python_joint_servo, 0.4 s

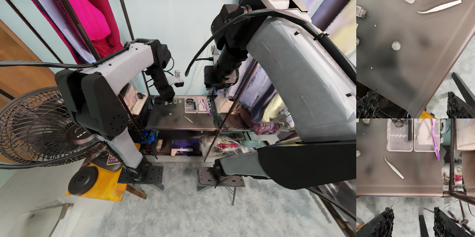R joints 16 77 100 -84 8 14, 274 -131 323, 48 0 -88, 0 -100 -1, 37. L joints -17 96 97 -76 6 44, 334 69 223, 22 -17 -96, -88 -47 -12, 61. Camera -96 -4 564, 64 3 -77, 3 -100 -2
right.servo_j([0.281, 1.351, 1.741, -1.468, 0.136, 0.247])
right.gripper.move(0.037)
left.servo_j([-0.304, 1.674, 1.695, -1.323, 0.100, 0.771])
left.gripper.move(0.061)

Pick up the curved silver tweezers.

right.gripper.move(0.036)
left.servo_j([-0.414, 2.020, 1.976, -1.412, 0.150, 1.490])
left.gripper.move(0.045)
